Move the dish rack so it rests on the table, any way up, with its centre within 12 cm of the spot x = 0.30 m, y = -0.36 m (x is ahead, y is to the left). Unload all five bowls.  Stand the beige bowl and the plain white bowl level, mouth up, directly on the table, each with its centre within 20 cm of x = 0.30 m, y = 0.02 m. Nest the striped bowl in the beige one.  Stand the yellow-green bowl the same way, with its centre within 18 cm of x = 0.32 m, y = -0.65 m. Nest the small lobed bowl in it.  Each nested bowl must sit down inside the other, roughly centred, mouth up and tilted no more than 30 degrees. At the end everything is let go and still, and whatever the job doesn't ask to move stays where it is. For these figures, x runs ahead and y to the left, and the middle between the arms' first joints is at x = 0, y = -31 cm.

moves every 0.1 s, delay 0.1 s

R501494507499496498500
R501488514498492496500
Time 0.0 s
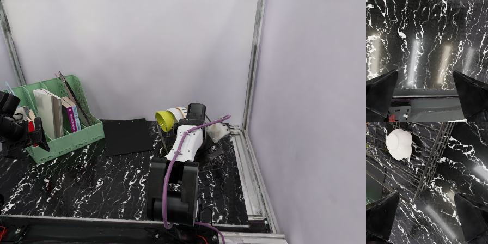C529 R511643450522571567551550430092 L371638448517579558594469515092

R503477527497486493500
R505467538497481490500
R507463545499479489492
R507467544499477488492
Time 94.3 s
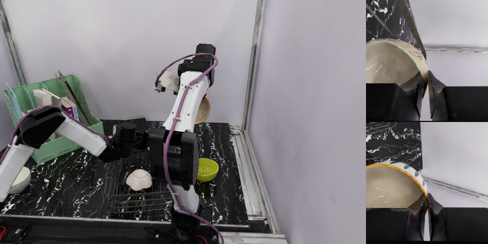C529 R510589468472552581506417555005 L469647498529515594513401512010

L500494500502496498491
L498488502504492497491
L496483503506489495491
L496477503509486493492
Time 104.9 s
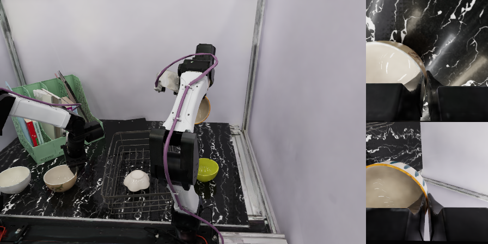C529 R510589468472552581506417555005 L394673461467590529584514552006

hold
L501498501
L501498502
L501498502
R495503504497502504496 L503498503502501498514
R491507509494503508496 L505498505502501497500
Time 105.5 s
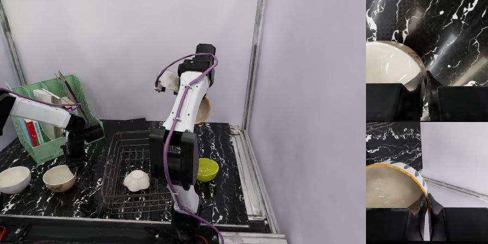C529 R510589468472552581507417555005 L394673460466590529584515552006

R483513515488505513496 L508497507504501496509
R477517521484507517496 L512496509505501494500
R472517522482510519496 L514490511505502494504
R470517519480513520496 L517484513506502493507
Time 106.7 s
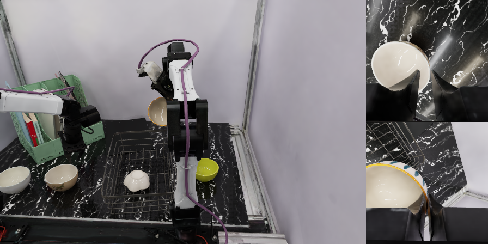C529 R487604482463568564544453576005 L393657464469589533586511551024

R468519499482514510496 L470471477495513497510
R477513498486512507496 L480481480495511497500
R476513497486513507496 L480483478495512496515
R473513496486513506496 L479484477495513496515
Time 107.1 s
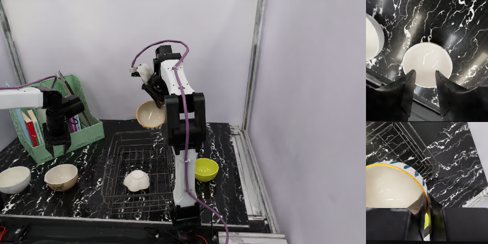C529 R477610484462573557555468577005 L382647460471590533589513544039

R465516496484514507496 L473482472495514496510
R473514496486511505496 L482483479497512495500
R473517494485513505496 L483484477498513495515
R472516492485514504496 L482488474497514496515
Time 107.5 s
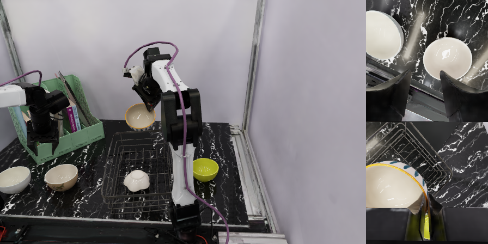C529 R467615485462577552562479576005 L373642454474591532592514536053

R464517491484516505496 L476489469496515496512
R469514491487512504496 L484490476498512496500
R471517490486513503496 L486491475499514496505
R473517489487515502496 L486495473498515497505
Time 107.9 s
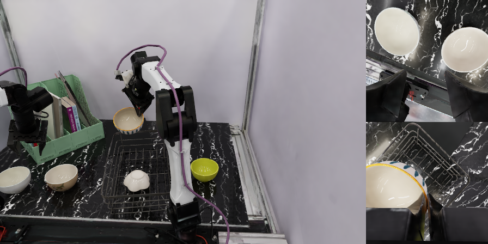C529 R457619484462580547568489573005 L365638447475591532594515529066

R465518488486516503496 L481496467497516497500
R470515487488513502496 L486495474499513496500
R470516486488514502496 L496497484500511495500
R471516486488515501496 L504502494499509496500
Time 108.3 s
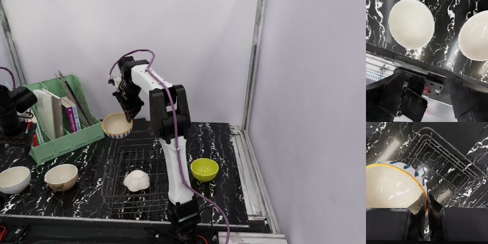C529 R446626482464583542575499566005 L357635438478592534597516520070

R466517485488516501496 L508505499498507496500
R472515486489513500496 L509505501499505495500
R472518483489514500496 L509504502500504495500
R474517482489515499496 L509504502500504495500
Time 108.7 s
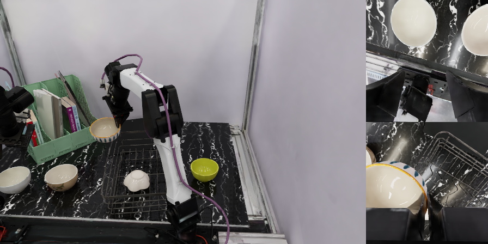C529 R436630480466586539580505559005 L357636437478592532597517517070

R469518480489516499496 L508503503501503495500
R474515482491513499496 L507501504502502496500
R474517480491514499496 L505500505503501497500
R476518479491515498496 L503498505503500498500
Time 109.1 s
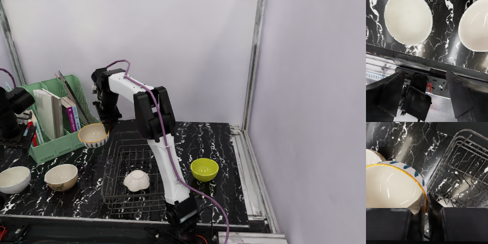C529 R425636475469588535586510551005 L359637437483593531598514513070

R471520478492516498496 L501498504
R477517481493513497496 L500498502
R477518478493513497496
R477517479494515497496
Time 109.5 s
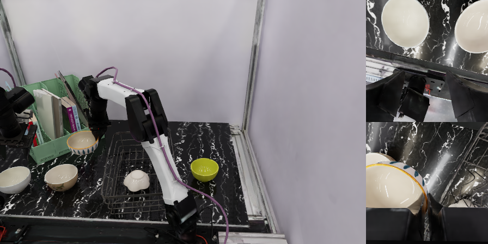C529 R417641471471590533589513543005 L360637438484593533598512513070

R475517478494516497496
R480515479495514497496
R484516479495512497496
R490513482496512496496
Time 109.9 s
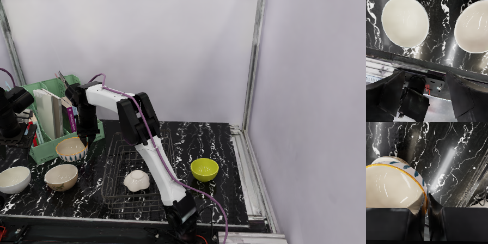C529 R407646465474591531593515533005 L360637438484593533598512514070

R492511486497512496496
R492512487497510496496
R494511487497509496496
R497508489498508496496
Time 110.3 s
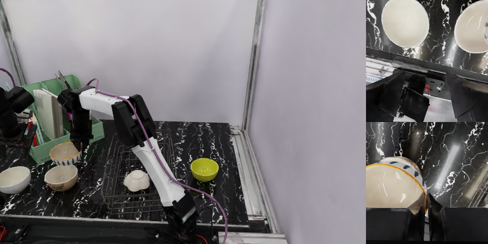C529 R403650462476592531595515527005 L360637438484593533598512514070

R498505490498507496496
R498504491499507496496
R498504491499506496496
R499506490498506495496
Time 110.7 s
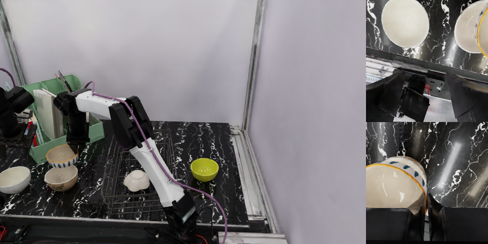C529 R401651461477592531596516524005 L360637438484593533598512514070

R501505491498505495496
R503504493499505495496
R506503494499504495496
R507502495499504495496
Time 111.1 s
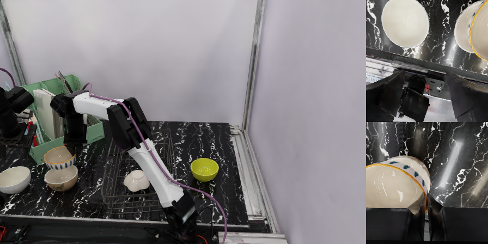C529 R399652459478593531596516522005 L360637438484593533598512514070

R507502495499503495496
R507502495499503495496
R506502495499502496496
R505502496500502497496
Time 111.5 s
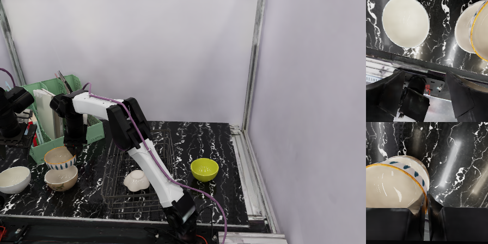C529 R400652459480593531597514520005 L359637438484593533598513514070

R504502498
R502501500
hold
hold
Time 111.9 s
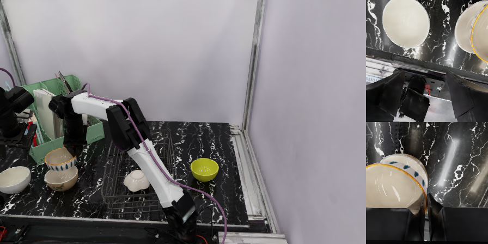C529 R400652458482593531597513518005 L359637438484593533598512514070

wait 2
R498504498
R495507496
R491514493
R488521491
R489527493
R492528497
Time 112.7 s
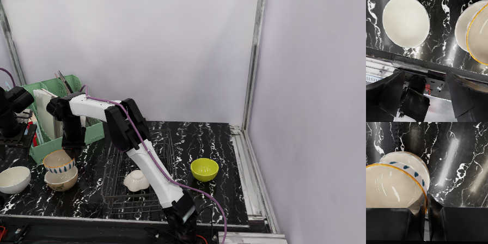C529 R399654456482594531597512519005 L359636438484593533598513514070

R494523502
R495519504
R494515505
R496515504
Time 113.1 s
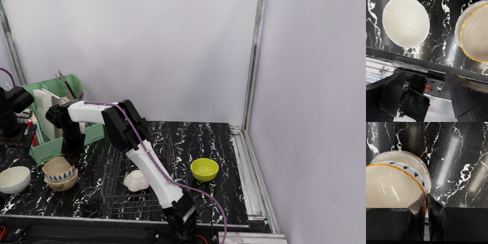C529 R398661455483594530598511519005 L359636438484593533598513514070

R496513503
R497513503
R497513503
R497512503
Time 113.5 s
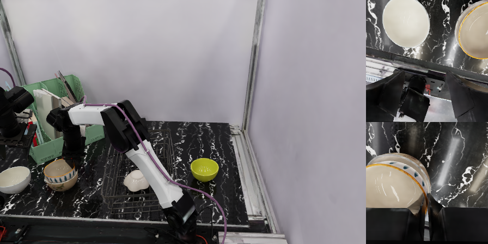C529 R398664455483594530598512519005 L359636438484593533598513514070

R497509503
R497506503
R497506502
R498506502
